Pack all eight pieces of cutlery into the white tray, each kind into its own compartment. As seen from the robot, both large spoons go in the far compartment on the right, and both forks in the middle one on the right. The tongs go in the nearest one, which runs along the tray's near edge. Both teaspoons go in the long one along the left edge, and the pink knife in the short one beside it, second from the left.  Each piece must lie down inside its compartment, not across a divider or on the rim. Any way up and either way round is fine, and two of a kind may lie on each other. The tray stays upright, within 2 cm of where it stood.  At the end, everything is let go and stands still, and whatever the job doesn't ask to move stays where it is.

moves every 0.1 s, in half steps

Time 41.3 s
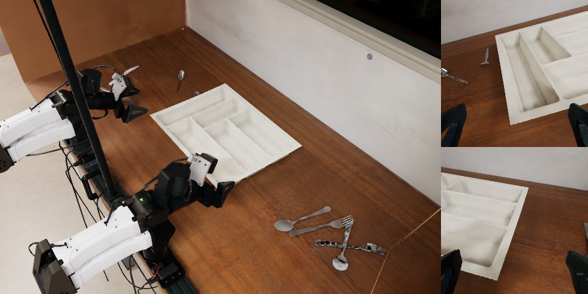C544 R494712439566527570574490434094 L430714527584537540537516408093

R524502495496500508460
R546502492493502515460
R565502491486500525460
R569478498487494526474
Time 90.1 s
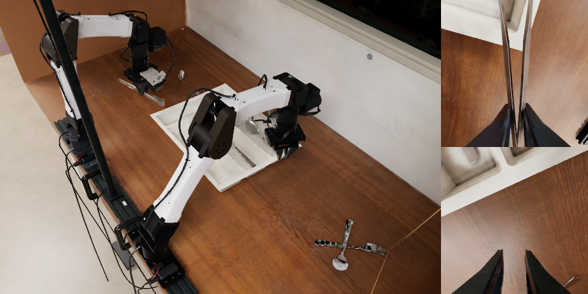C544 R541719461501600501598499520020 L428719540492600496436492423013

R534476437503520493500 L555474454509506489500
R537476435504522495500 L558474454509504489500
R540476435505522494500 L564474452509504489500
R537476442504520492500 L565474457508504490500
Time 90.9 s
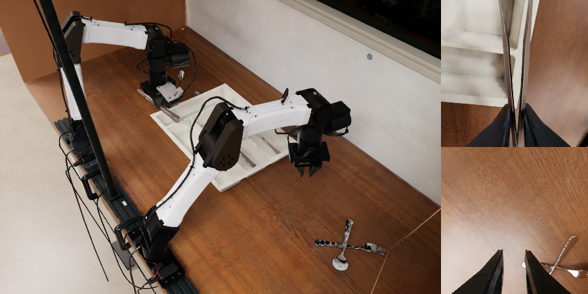C544 R554716441505600503600495499020 L444719522490600499428492431013

R545496442505522497500 L577472456505504487500
R544498447505522497500 L572472457505506487500
R543504443503522498500 L574472453504506485500
R543506443503522498500 L576472451504506485500
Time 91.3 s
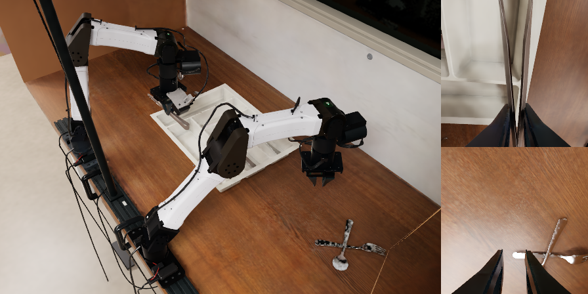C544 R562716432508600504599493489020 L453719514491600500425493435013

R539506448503520498500 L573472454504504485500
R540510445503520498500 L573474451502504486500
R543514443503520498500 L576476449502504486500
R538514446503520498500 L573476451502506486500
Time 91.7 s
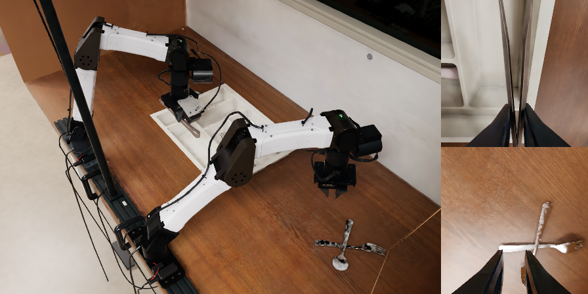C544 R570718423510599505598491480020 L462720505491600501422493438013

R537522445503520498500 L572482449502506486500
R538528446503520498500 L575486447502504486500
R538526454503518498500 L571486452501504487500
R532534458503516500500 L562492456501504487500
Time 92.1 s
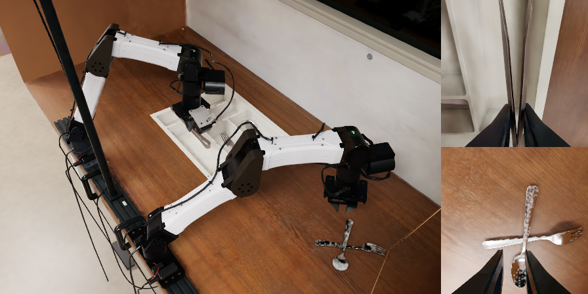C544 R575723415511599505596491472020 L471723497490599502420493441013

R524536468503514500500 L556494465500502486500
R519534475503514500500 L551494469500502486500
R517528478503512500500 L548492471500502486500
R510522483503510500500 L544486479500502483500
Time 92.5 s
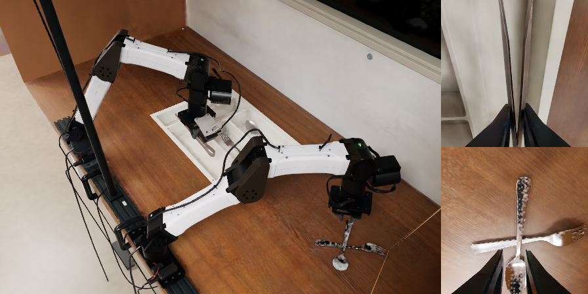C544 R578729412510599505595492469020 L474727493488599502419492442013

R510520486503510500500 L540486484499502481500
R506516488501510502500 L538484488499502481500
R503522490501510502500 L534488489498502484500
R503522490501510502500 L529494489500502486500
